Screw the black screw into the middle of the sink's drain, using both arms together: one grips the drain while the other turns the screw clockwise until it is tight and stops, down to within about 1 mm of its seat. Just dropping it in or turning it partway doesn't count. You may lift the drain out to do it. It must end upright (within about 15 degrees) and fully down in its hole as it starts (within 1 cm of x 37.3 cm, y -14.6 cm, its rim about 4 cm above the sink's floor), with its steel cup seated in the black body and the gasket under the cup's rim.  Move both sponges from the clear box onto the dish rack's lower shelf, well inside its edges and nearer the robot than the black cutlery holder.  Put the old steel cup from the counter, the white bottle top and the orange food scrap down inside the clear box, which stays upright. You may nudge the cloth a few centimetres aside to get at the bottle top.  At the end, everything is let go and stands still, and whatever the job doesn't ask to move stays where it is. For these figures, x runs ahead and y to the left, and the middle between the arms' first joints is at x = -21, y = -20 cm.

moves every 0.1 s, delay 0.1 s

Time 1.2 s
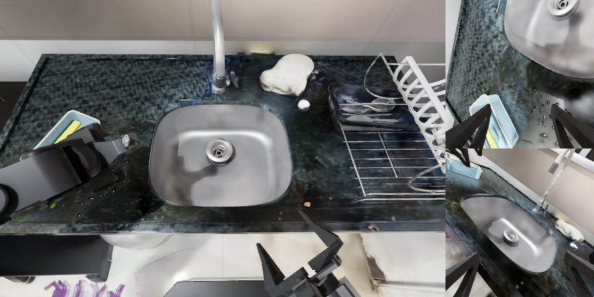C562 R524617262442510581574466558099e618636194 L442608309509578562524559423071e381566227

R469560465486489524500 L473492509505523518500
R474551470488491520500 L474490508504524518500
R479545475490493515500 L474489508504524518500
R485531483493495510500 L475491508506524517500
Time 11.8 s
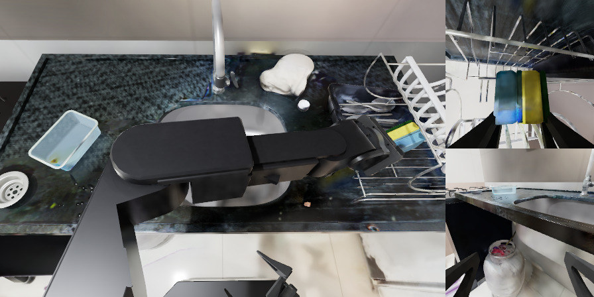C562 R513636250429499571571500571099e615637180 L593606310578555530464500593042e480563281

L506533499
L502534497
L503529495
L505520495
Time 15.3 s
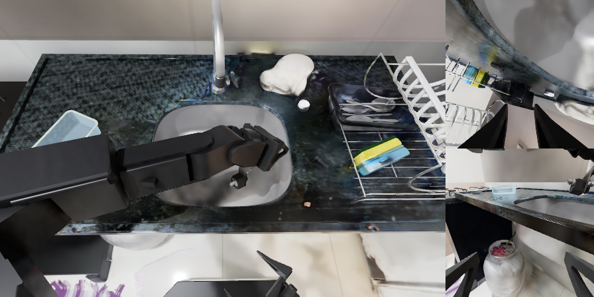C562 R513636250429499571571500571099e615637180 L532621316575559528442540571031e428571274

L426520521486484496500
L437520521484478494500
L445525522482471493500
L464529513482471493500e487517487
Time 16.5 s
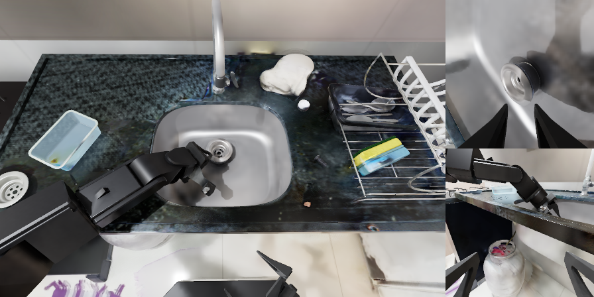C562 R513636250429499571571500571099e615637180 L492658326548573548446568450031e413595259

L499515510498495499500
L501507508
L501504506
L500502503
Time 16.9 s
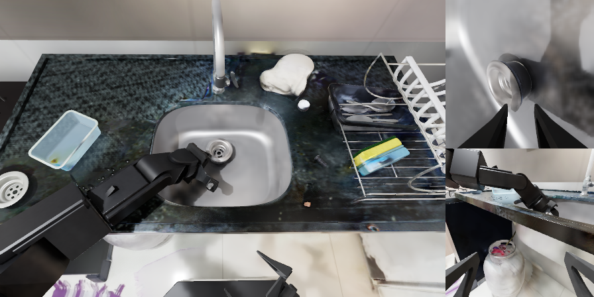C562 R513636250429499571571500571099e615637180 L492663328546574549449567447031e416598259

L499501502
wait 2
L500499502
L500499502
hold
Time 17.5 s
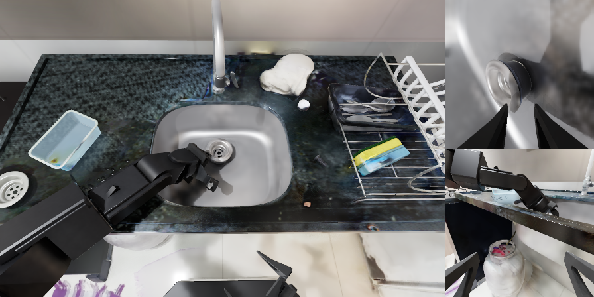C562 R513636250429499571571500571099e615637180 L492663329546574549449567446031e416599260

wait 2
L502500502
L504500504
L508502508
L510504511
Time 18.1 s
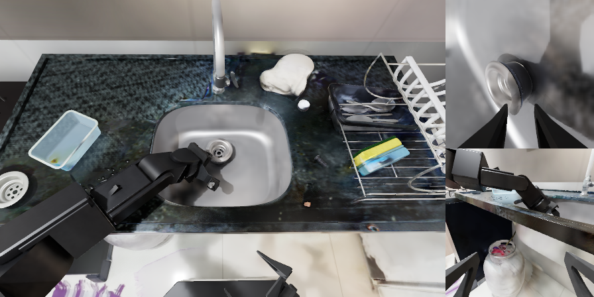C562 R513636250429499571571500571099e615637180 L493664330546574549449567446031e418599260

L508506510
L504506509
L500504506
L499502505
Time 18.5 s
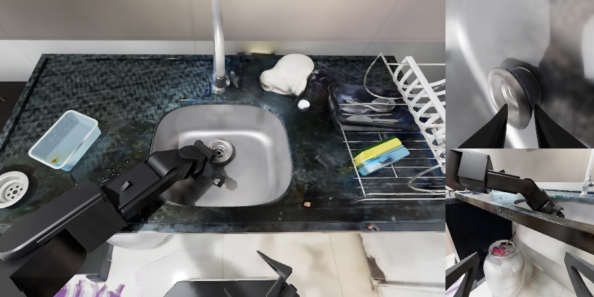C562 R513636250429499571571500571099e615637180 L496666333547574549450568446031e422601262

L500500502
hold
hold
hold
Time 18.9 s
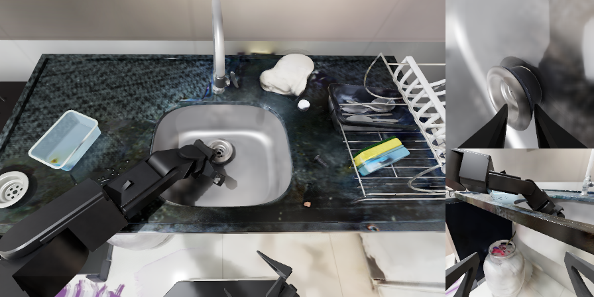C562 R513636250429499571571500571099e615637180 L496666333547573549450568446031e422601262

L500499501501501500469
L500500500501501500469
L500499502501500500483
L500499500500500500486
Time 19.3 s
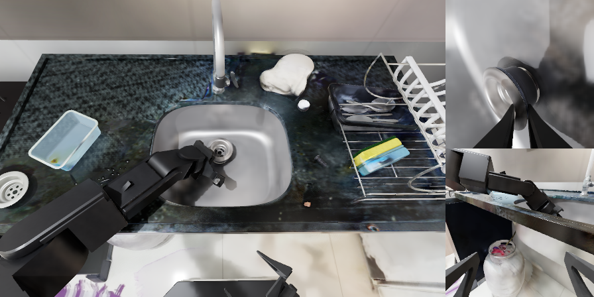C562 R513636250429499571571500571099e615637180 L496667333547573549450568447015e422601263

L501499500500500500486
L501499500500500500486
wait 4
L500491501
L499483502
L497467502
L498451503
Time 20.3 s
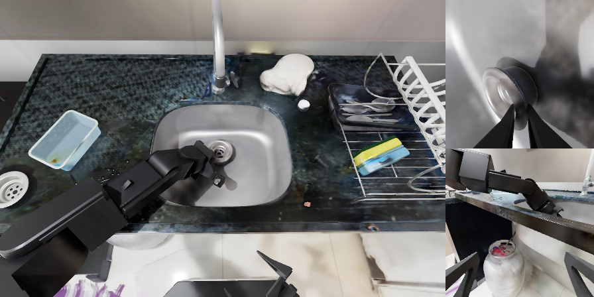C562 R513636250429499571571500571099e615637180 L497666331545577546448564444015e421598263

L494434503504503498490
L485431499504505498490
L470434487503510499490
L461437477502514500490
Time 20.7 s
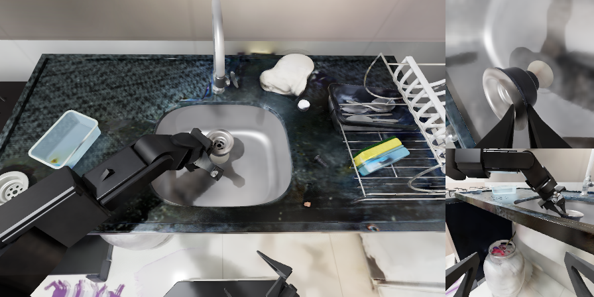C562 R513636250429499571571500571099e615637180 L492640327553575541444566451015e410584260

L453439473502515502490e452445474
L453441471503517502490e456444470
L453449465503519503490
L451455461501519502490
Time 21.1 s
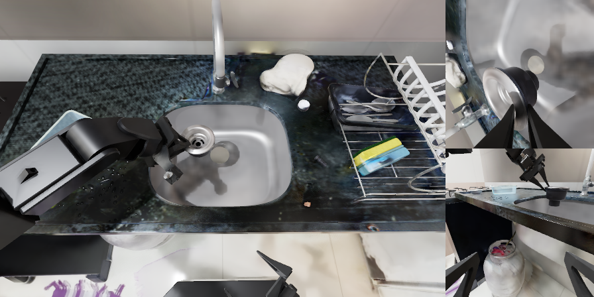C562 R513636250429499571571500571099e615637180 L474618314561575526432566468015e394567248

L448471454501522501490
L445484450502525500490
L442500445500524500490
L443506447500524500490
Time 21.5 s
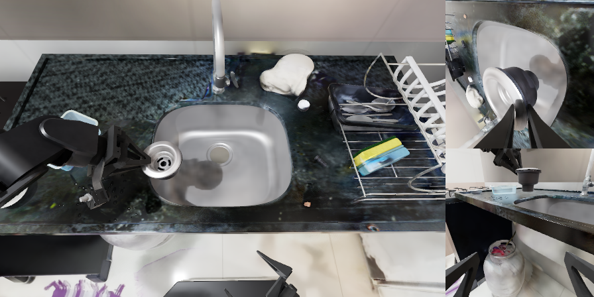C562 R513636250429499571571500571099e615637180 L455611294568573502427568500015e383559231

L461515465499514500490
L477525484498503500490
L491524492
L495518497
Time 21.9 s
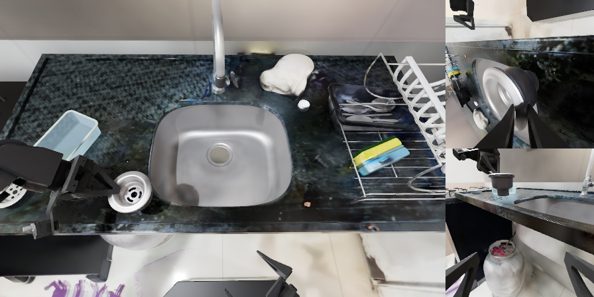C562 R513636250429499571571500571099e615637180 L448616286568573495427568507015e379559222

L496511500
L496509499
L497506500
L497504500
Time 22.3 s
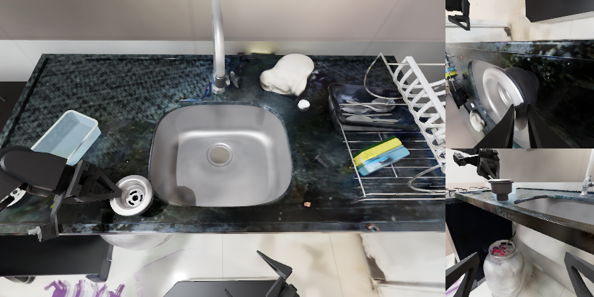C562 R513636250429499571571500571099e615637180 L447619286568573495427568506015e379560223

L497503500
L498503499
L498503499
L498503499
L498502500
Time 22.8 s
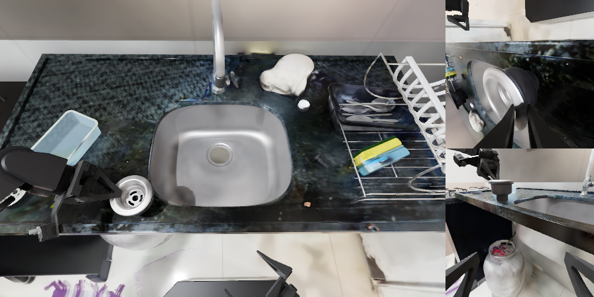C562 R513636250429499571571500571099e615637180 L447619286568573495427568506015e379560223

hold
hold
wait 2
L500500499500500500516
L500500499500500500516
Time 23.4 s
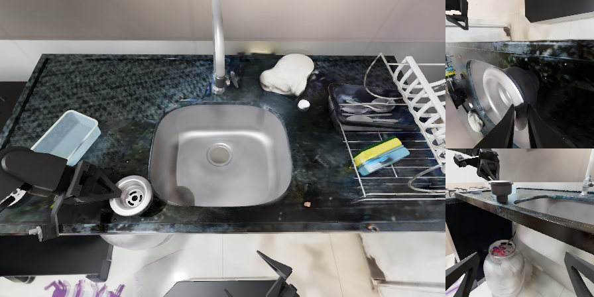C562 R513636250429499571571500571099e615637180 L447620287568573495427568506015e379560223

L500500499500500500514
hold
hold
hold
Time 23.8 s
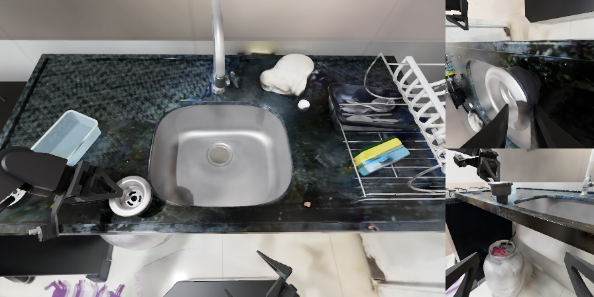C562 R513636250429499571571500571099e615637180 L447620286568573495427568506029e379560223

hold
L497495501
L494491502
L488482505
L484476508
L499470531501496500505
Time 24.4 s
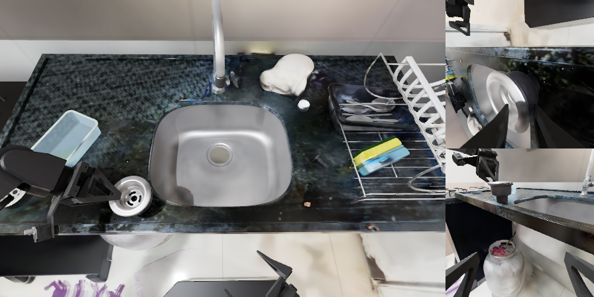C562 R513636250429499571571500571099e615637180 L445618285567574491427568506029e380559225

L520467551500493498505
L549479553497489495500
L565495542492485493500
L563504531488484493500
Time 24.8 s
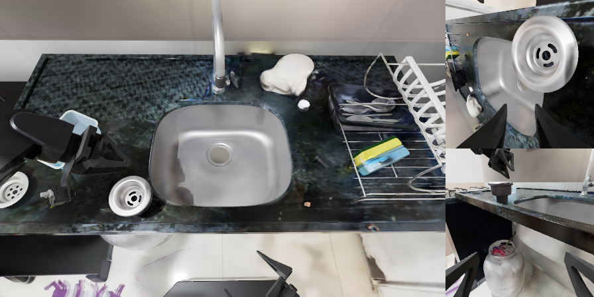C562 R513636250429499571571500571099e615637180 L461612304572569499432571481033e388561240

L564504530486483493500
L563504524481482495500
L563503518477482496500
L559500513476482496500
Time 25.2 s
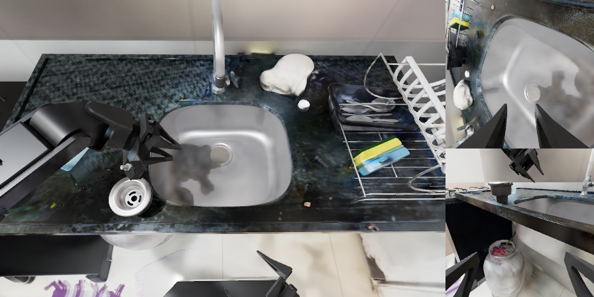C562 R513636250429499571571500571099e615637180 L486615311576565498447561442033e401566256

L556500510475483496500e538515532
L555501510475483497500e540515529
L555504513474483498500
L563507510476487495500
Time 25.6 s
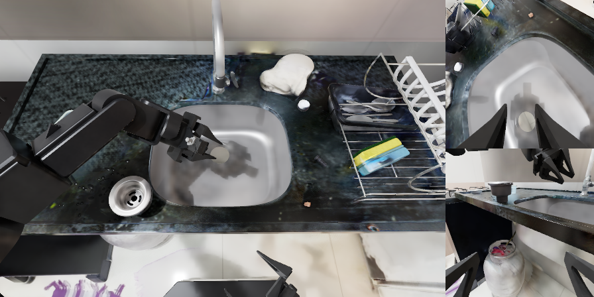C562 R513636250429499571571500571099e615637180 L507616312580560494465538414033e416572267

L565513509479490496500
L567513506482494495500
L567517504486498496500
L566517503485498495500
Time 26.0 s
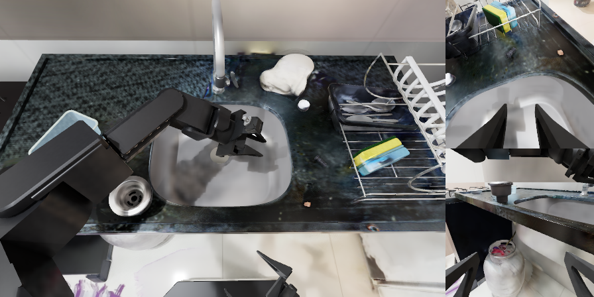C562 R513636250429499571571500571099e615637180 L534619314585551486474517405033e437578276

L564516504487498495500
L552513505489498496500
L542512505491498497500
L526508507494498499500
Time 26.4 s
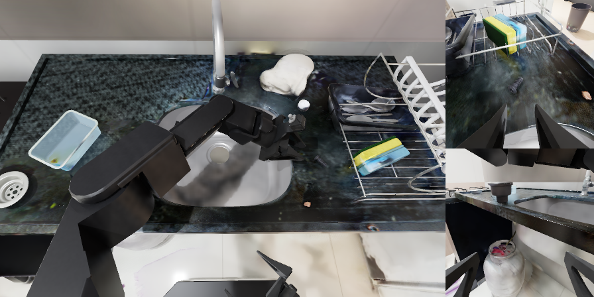C562 R513636250429499571571500571099e615637180 L557624314588542479475504403033e458582280

L516506506496498500500
L506503505
L501501503
hold
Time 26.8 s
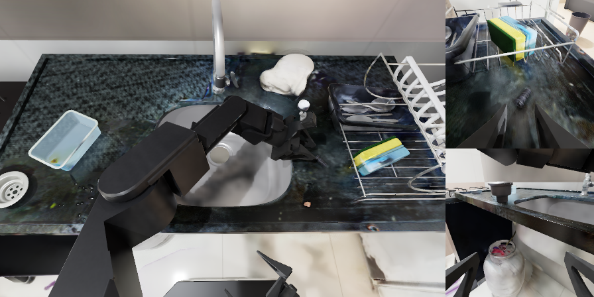C562 R513636250429499571571500571099e615637180 L561625315589541479477501403033e466582280

hold
L504501500500502501500
L508503500501503503500
L516509500502503505500
L519509497502504505500
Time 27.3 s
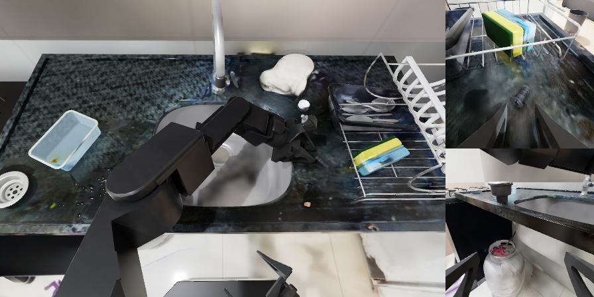C562 R513636250429499571571500571099e615637180 L564630313586545474472499404033e472582280

L516508500501501504500
L511507502
L504505503
L503503502
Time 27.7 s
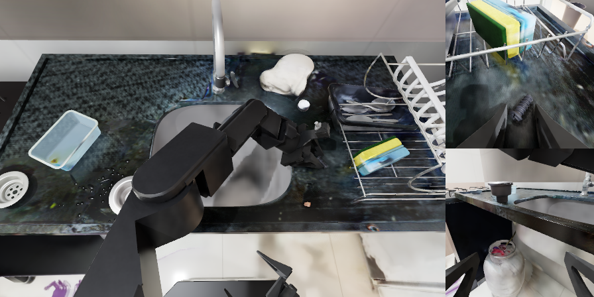C562 R513636250429499571571500571099e615637180 L568633313585547474471499404033e479581280

L503499501
L503499501
L502498501
L502499501
